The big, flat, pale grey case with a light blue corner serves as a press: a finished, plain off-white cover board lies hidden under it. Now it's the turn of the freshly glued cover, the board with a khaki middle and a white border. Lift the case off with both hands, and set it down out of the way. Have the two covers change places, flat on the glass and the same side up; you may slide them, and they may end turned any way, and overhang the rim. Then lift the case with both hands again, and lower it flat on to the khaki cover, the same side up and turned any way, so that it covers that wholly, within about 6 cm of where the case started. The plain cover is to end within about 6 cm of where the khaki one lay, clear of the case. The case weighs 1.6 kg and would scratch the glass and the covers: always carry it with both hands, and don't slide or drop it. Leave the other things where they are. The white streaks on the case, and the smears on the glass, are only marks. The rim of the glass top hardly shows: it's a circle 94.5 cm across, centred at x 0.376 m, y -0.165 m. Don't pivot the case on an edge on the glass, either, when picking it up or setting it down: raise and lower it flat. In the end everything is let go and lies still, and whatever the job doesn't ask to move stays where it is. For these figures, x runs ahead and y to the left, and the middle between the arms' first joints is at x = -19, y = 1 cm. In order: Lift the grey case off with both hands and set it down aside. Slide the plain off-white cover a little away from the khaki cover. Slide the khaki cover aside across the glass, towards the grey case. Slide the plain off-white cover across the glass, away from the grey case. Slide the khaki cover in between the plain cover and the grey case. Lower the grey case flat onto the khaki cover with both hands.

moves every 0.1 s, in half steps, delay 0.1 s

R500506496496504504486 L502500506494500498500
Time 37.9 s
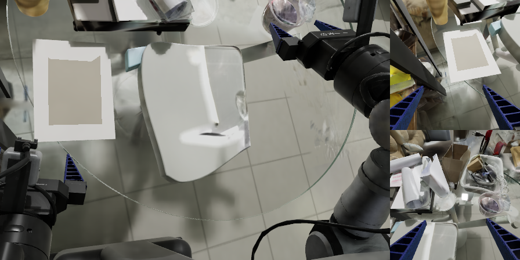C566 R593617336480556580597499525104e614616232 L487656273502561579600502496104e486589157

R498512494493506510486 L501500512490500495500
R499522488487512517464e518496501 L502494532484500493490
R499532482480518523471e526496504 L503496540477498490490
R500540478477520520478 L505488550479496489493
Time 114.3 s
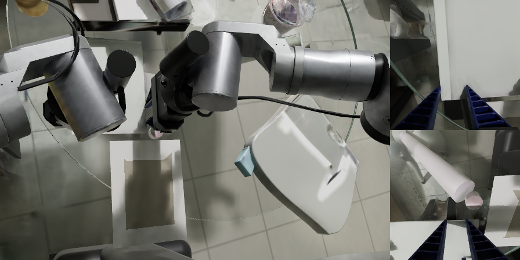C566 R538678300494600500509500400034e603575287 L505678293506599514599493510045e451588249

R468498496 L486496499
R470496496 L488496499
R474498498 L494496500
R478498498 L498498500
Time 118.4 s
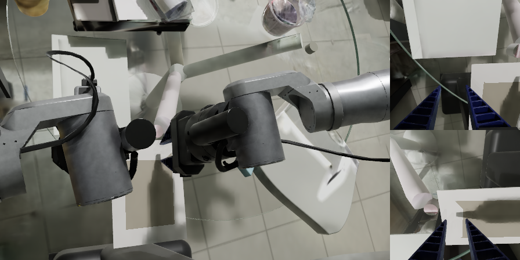C566 R548674277489599500509501400034e618573286 L512673274507599516599492510045e448591242

R542504441 L544504445
R536504446 L539504451
R529504454 L533504458
R522502465 L526504466
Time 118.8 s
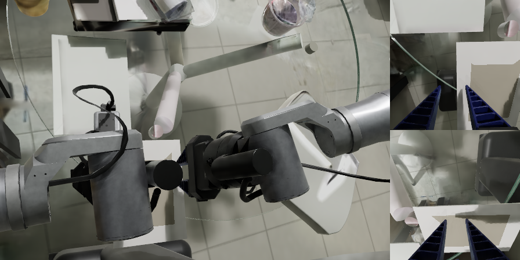C566 R556674267489599500509501400034e625575283 L520674265507599515599491510045e453596241

R518502469 L522504471
R511500483 L513502481
R509500485 L509500485
R509500487e517512487 L511502485
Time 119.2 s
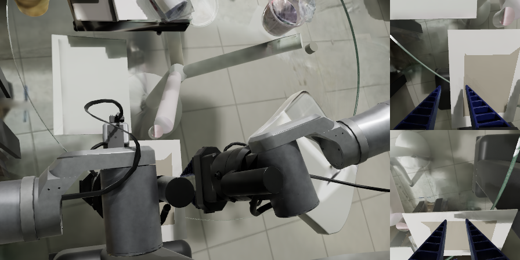C566 R559675263489599500509501400034e628576282 L523674261507599515599491510045e455599240

R509502483e519516485 L513502481
R507500486 L511502485
R505498490 L509500487
R507500490 L509500487
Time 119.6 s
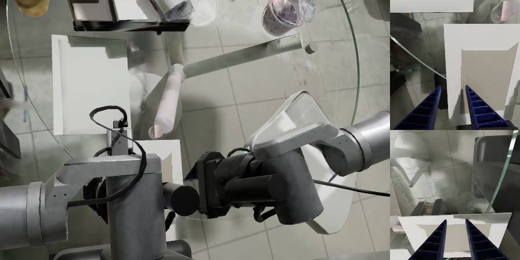C566 R561675260490599500509501400034e630578280 L525674259507599515599491510045e456600239

R507500488 L509502485
R507500490 L509502487
R502500494 L505500490e503498510
L502500494e501496510
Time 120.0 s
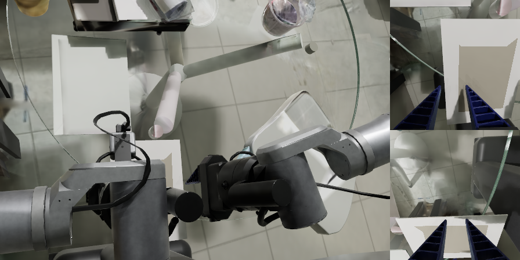C566 R562675259489599500509501400034e632578279 L526675257507599515599491510045e457601239

hold
hold
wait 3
R500508500 L502506498
R502516500 L504514498
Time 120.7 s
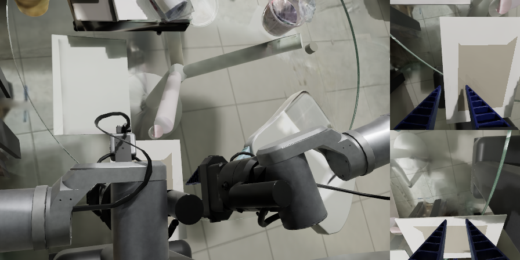C566 R563675258489599500509501400034e632579279 L527675257508599515599491509045e457600240

R502516498 L504518498
R500514498 L502516498
R498510500 L502510498
R496508500 L502506500
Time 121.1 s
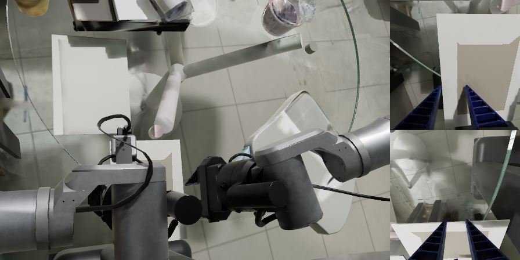C566 R563678258490599500509501400034e632580278 L527677256508599515599491509045e458601240

R492504499e503514490 L504504500
R490500497e501514490 L506502500
R490500497 L508500501
R490500499 L508500501
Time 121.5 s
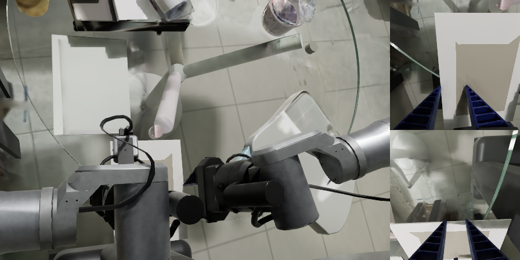C566 R562679258490599499509500400034e632582277 L528678256508599515599491509045e459602240

R490498501 L508500503
R490496501 L508498503
R492496501 L508496501
R494494502 L510494501
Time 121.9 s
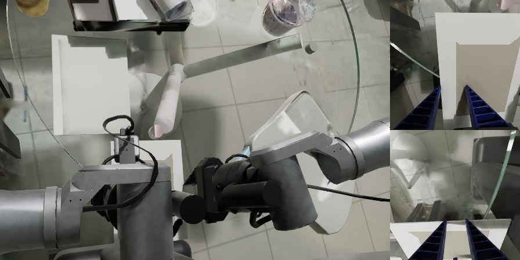C566 R562679258490600499509500400034e631582277 L528678256507599514599492509045e460602240

R502494502 L518494501e513500517
R512494505 L528496504e521502521
R524496506 L542498507
R534496506 L550498505
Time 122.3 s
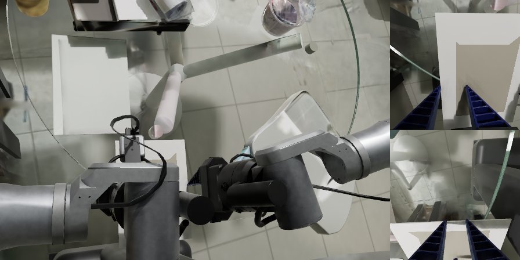C566 R565678258491600499508500400034e634581277 L531677257506599515599492510045e463602243

R539496509 L555498510
R539496511 L557498514
R532498526e537478485 L548498529
R523498540e527478490 L539498543e536490537
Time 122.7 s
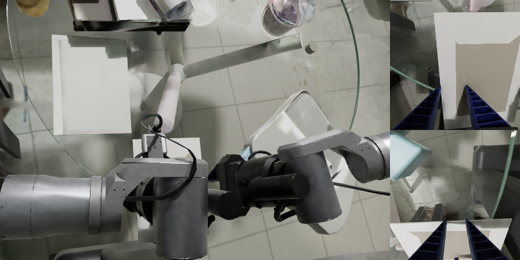C566 R575678261491600499509500400034e642576275 L541677259506599514599492509045e472605246

R514498553 L530498554e529484540
R512496557 L528496556
R506496559 L522496558
R502496562 L518496559
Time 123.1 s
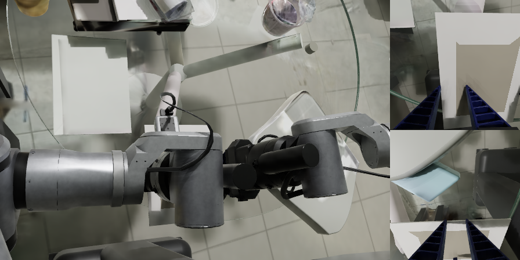C566 R579678268491600499509499400034e646571274 L546678267506599514599492509045e477603252

R498496564 L516498561
R500496564 L516498561
R500496562 L516496561
R498496564 L516494561
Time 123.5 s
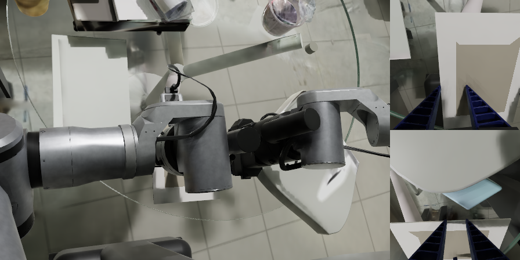C566 R582678281491600499509499400034e645567276 L548678279506599514599492509045e481601257

R498496564 L516496561
R498496562 L514496561
R502496560 L518496557
R504496560 L522496558
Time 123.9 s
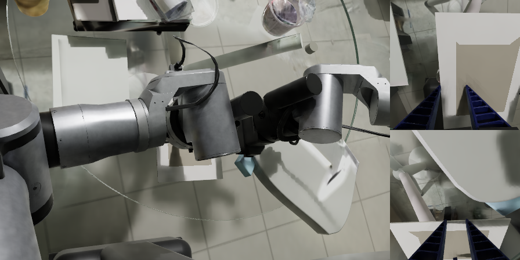C566 R584678292491600499509499400034e643565278 L550678291507599514599492509045e485598261

R508496555 L527496550
R509496547 L525496544
R505496538 L524496534e529478520
R504496532 L522496528e525478520
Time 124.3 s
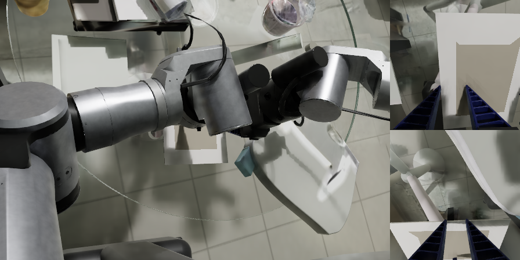C566 R587678301491600499509499400034e642564279 L554678300507599514599492509045e492595264

R500496526 L516496523
R496496522 L515498517
R495496518 L513498515
R495496516 L513496513
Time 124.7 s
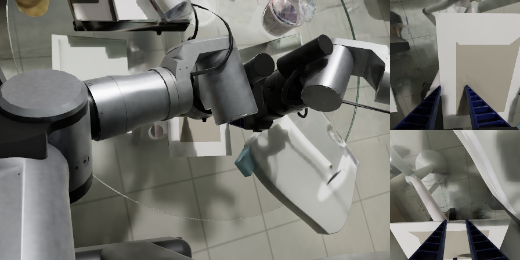C566 R589678305491600499509500400034e642564279 L556678303507599514599492509045e495593267

R495496516 L513496511
R493496512 L512496507
R493498512 L512496507e509484513
R495498512 L513498509e511480515
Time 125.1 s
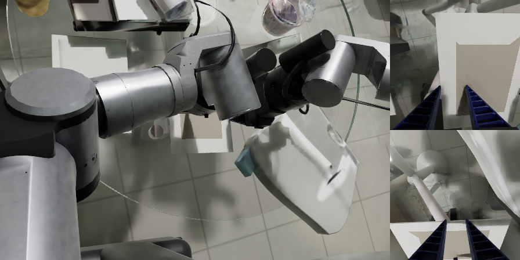C566 R591678307491600499509500400034e642564279 L557678305507599514599492510045e497592267

R491496511 L509498511
R490496505 L508498503
R490498503 L508498499
R490498503 L508498499
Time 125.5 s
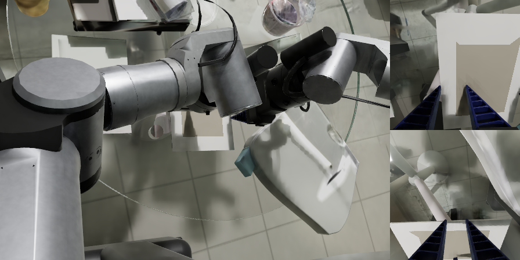C566 R591678308490600499509500400034e642564279 L557677307506599515599492510045e497590269

R490498503 L508496499
R490496503 L508496501
R490496501 L508498499
R492498501 L508498499
R492498501 L508498499
R492498501 L506498498
R492498501 L506498498
R492498501 L506498498
R492498501 L506498498
R492498501 L506498498
R492498501 L506498498
R492498501 L506498498
R492498501 L506498498
R492500501 L506500498
R496500502 L502502500
R500502502 L500502500
R504498502 L496498500
R508494503 L492496499
R512474501500498500500 L494480498498496500505e485482511
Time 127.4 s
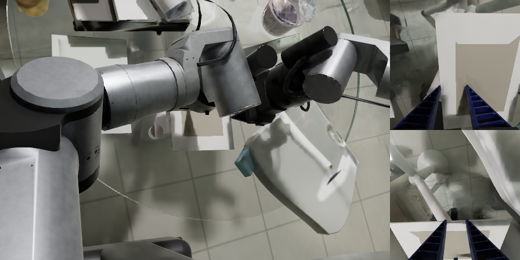C566 R591678308489599499509500400034e642564279 L557677307507599515599491509045e497589269

R518456497 L494464496498492498505e483476515
R532436496500496500512 L502450496498486496522
R543426491500496500512 L509448489494478494519
R545442491502496500515 L515458491495478492528
